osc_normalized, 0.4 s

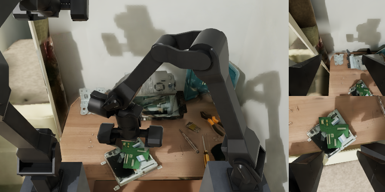R 160 35 132, 11 -9 -99, -15 -99 7, 71. L 354 232 474, 75 -3 -66, -4 -100 0, 86. Camera -348 6 802, 74 -1 -67, -1 -100 0

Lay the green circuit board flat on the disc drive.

done
